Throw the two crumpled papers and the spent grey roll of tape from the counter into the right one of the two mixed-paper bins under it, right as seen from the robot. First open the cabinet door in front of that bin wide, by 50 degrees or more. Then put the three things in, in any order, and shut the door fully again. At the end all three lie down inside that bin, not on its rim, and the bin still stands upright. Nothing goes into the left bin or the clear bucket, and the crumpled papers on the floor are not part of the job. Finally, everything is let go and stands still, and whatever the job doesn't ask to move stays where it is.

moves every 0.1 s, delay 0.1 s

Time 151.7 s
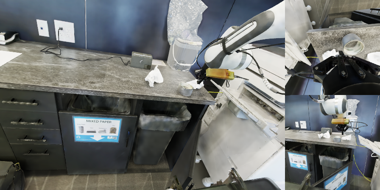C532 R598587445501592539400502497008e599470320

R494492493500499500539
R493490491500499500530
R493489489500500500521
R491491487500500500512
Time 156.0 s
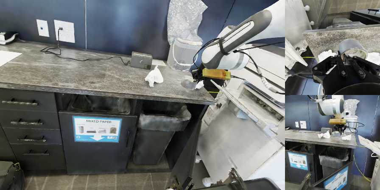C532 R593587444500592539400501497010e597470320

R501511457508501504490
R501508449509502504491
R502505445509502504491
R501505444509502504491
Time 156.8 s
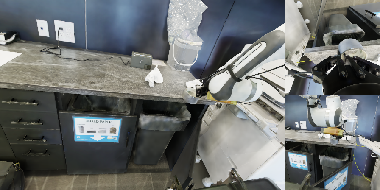C532 R593598420493584554400493498010e600466316

R493530467511502503490
R492538478511502503490
R491544486511501502491
R492547496511501501491
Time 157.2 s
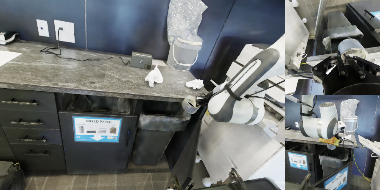C532 R592606410492578561401490500010e599472321

R492548503511501500491
R492548513512501499491
R491547521512501498491
R489544528513501498491
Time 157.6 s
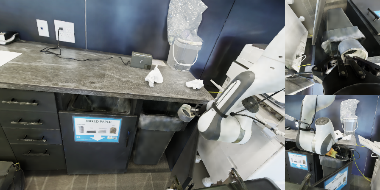C532 R590620408492573568401489501010e599487332

R488541534514501497491e488572528
R488535540515501497491
R487531544515501497491
R486524548515501497491
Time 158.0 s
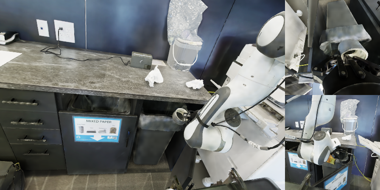C532 R588632416495567574400492501010e596504339

R485519551516502497491
R484513553516502497491
R483510553517502497491
R483507553517501497491
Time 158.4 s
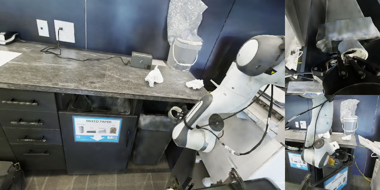C532 R585638429499559581400495503010e591519342

R483505553517501497491
R484506552516501497491
R484507551515501497491
R486506538511501498491
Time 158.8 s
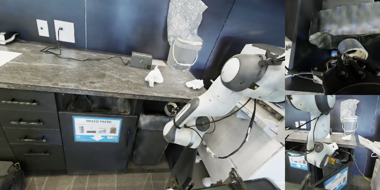C532 R581640443502549587400497504010e586532342

R486510534508500499491
R487511531506500499491
R488511530505500498491e481541489
R489508524504500498491e482534490
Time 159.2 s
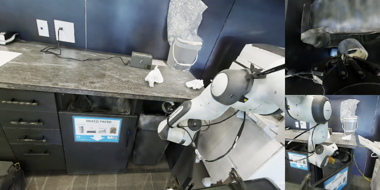C532 R579643452504544590400498505010e583543341

R488508519503499498491
R488509515502498499491
R490509513
R491508512501499498491
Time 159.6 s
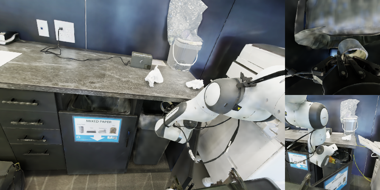C532 R577646457504545589400498506010e580549339

R492507511
R490506510
R489506510501498498491
R490505508
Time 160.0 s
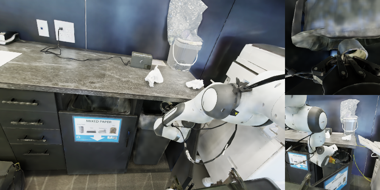C532 R577649459505546589400499507010e579552338

R491503506502498499540
R492500505502498499540
R492500504502498499540
R492499503502498499532
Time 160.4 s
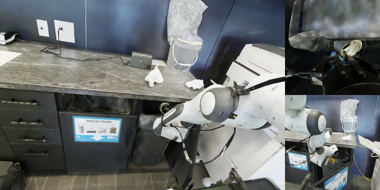C532 R577650460505546589400499507026e578555337

R492500502502498499523
R493501501501498499515
R495501500501499499506
R498501500
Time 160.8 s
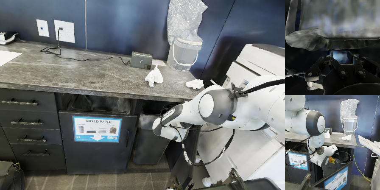C532 R575650461504545589400500505054e578556336

hold
hold
hold
hold
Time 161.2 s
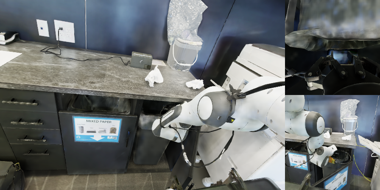C532 R575650461504544589400501505053e577557336

hold
hold
hold
R504496490499501500535
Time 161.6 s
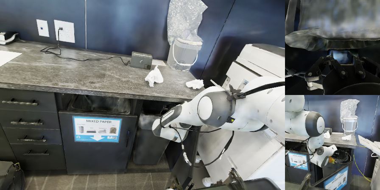C532 R575650461505544590400500505053e577557336

R507493480498501499535
R512487467497502498532
R515482459496502498523
R517477454494502498514
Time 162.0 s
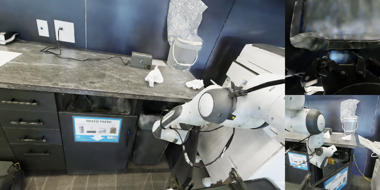C532 R576650457506544589400501506079e577553337

R518474450493502498505
R517471448492502498500e500427514
R516470447491502498500e498428510
R514467446491502498500
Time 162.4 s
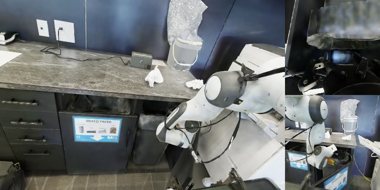C532 R582645447509547588400504509089e579541341

R513464445491501497500
R513456442490500497500
R515448439488500497500
R518438441487499497500e500398486
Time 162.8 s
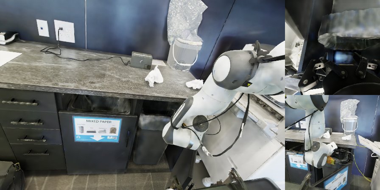C532 R587638436513552584401508510089e579525342

R512448453489499498500e498417486
R511444454488498498500
R508441463485496499500
R509433470483494499500
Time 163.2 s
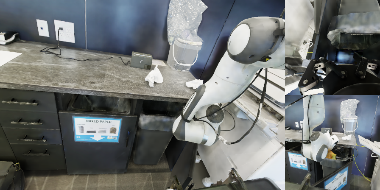C532 R595623427516558580401512511089e579504339

R509427488482491498500
R509425501481489498500
R506434513483487498500
R504444519485487498500
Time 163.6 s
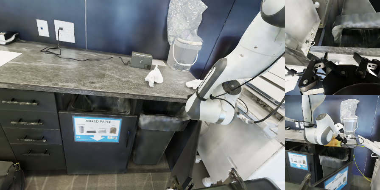C532 R600605429514569571401514506089e582482330

R503459522487487498500
R502470526489487498500
R500478530490487498500
R499481534491487499500
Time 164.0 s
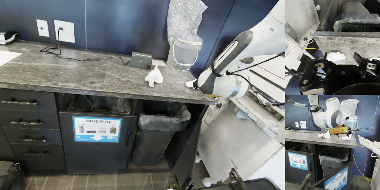C532 R603591438509578562401514496089e588471322

R500481537492487499500
R500481539493486499500
R499487529495489498500
R499491528496489498500
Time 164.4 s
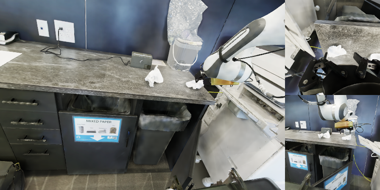C532 R604585448503583556402512487089e595471321

R497495526496489499500
R496495526496489499500
R498495521497490499500
R499495519498491499500
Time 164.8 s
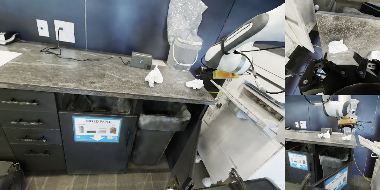C532 R605582455499585552402511481089e599473323

R498496516498491499500
R497496514498492499500
R497496513498492499500
R497496512498492499500
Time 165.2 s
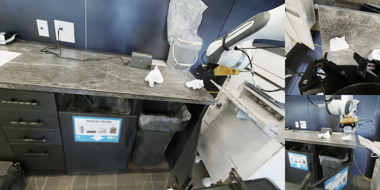C532 R606581460497586550403510477089e602476324

R497496512498493499500
R497495511499493499500
R497496509499493499500
R496498506500494499500
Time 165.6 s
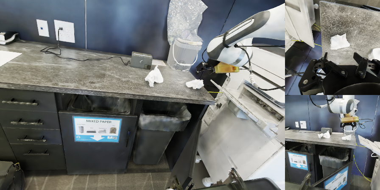C532 R606580463496587548404509475089e603478325

R496499504500494499500
R496499502500495499500
R496499501500495499500
R496498500500495499500
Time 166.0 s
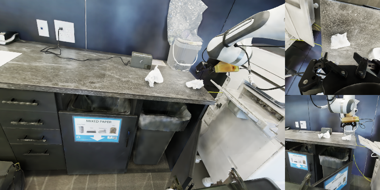C532 R606580464495587548404509474089e603479326

R497498500500496499500
R499499500500497499500
hold
hold
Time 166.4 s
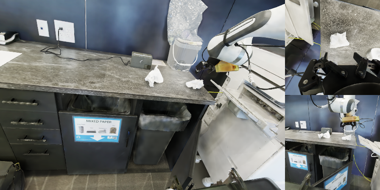C532 R605579464493587548405509470089e604479326

hold
hold
hold
hold
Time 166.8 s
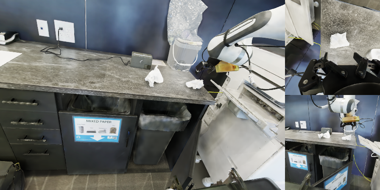C532 R605579464493588548405510470089e604479326

hold
R500509500
R501518500
R501529502
R502535505
R503538510
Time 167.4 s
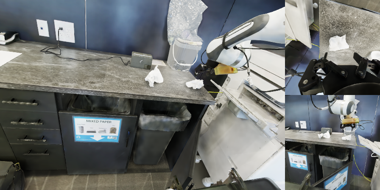C532 R605584463493588546405508469089e605482327

R503538514
R502537518503500498500
R500536522503500498500
R499533524503500498500
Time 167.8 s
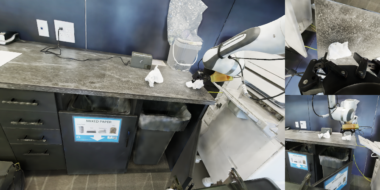C532 R606596464492589545405507469089e606489331

R498530525503500498500
R500519520503500498460
R501510516503500498460
R502503511503500498460
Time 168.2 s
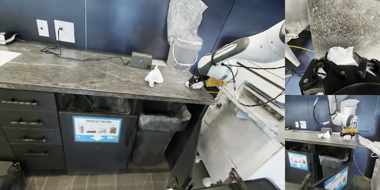C532 R605605469492589546405507469081e605498335

R502499508503500497460
R501499506502500498460
R500501504502500498460
R501503502501501498460
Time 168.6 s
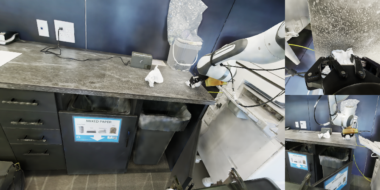C532 R605604471492588547405508469054e605500336

R501504500501501499460
R501496498500501499460
R501488497
R501474491
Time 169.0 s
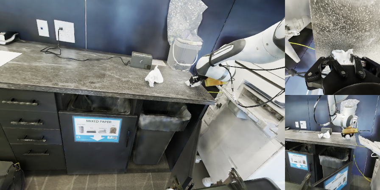C532 R605604472494587548406511469054e604499336

R502460486
R503451476499501501460
R503447466498501502460
R501459467497502502460
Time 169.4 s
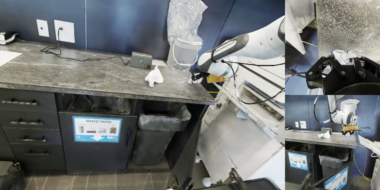C532 R606596472495587550406513469049e604495335

R498472471497501503460
R494484476497501503490
R492491481497501504490
R493493484497501504490
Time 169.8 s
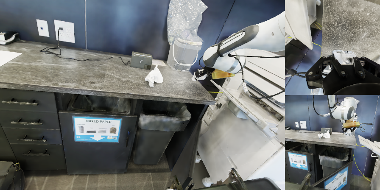C532 R608590468496587549406514469049e604487331

R493491487498501504490
R495491489498501503490
R497493491
R498497493
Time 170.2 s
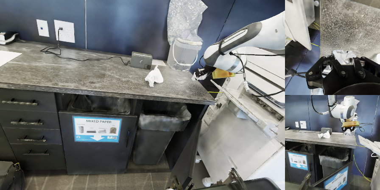C532 R606588465494587549405511470049e604485329

R499500496
R500502499
R500503502
R500502503
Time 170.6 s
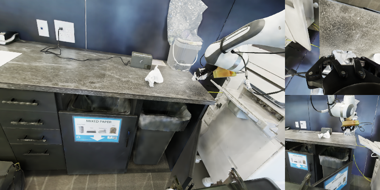C532 R606587463494588547405510470049e604483328

R501501503
R501501503
R501501503
R501501503
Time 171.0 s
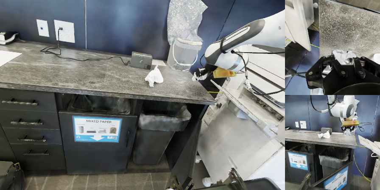C532 R606587463494588547405509470049e604483328

R501501503
R501501503
R501501503
R500501503
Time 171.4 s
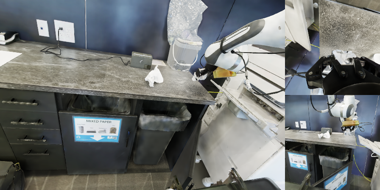C532 R606587463494588547405509470049e604483328

R500501504
R500501503
R500501503
hold
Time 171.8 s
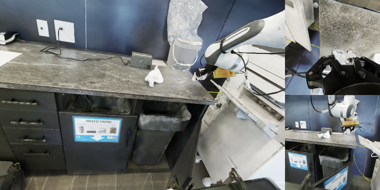C532 R606588464494588547405509470049e605483328

R498502490502501499490
R497503479503501499490
R496504464505502499490
R496503451506503498490
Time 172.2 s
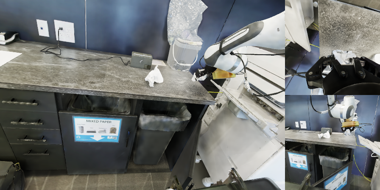C532 R606589463494587549405510470049e605483328

R498499442506505498490
R499496436505505499490
R498494433505505499490
R498493432505505499490
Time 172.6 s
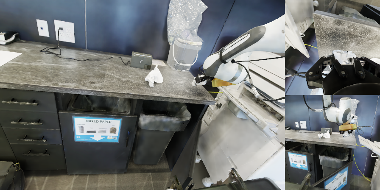C532 R604592453496584555405513473048e604478325

R498494432505506500490
R497495432506506500490
R496497434506505500490
R495499435506505500490
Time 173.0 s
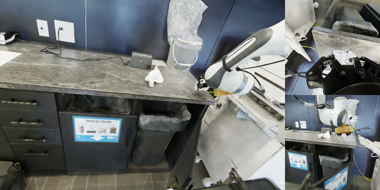C532 R603593438498580560404514478048e603472320

R494503437506505501490
R493506439506505501490
R492512444505505501490
R491517448505505501490
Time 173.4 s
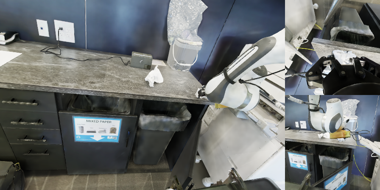C532 R602597423500577564403515482048e602470319

R490523456506505502490
R488530463506505503490
R488536472506505503490
R487540479506505503490
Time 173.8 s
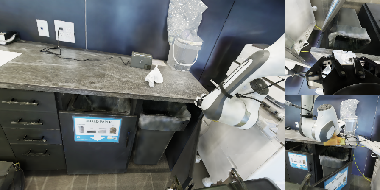C532 R599605411501574568402514486048e601474323

R486541489507504503490
R485541498507504503490
R484539510508504503490
R484537518509504503490
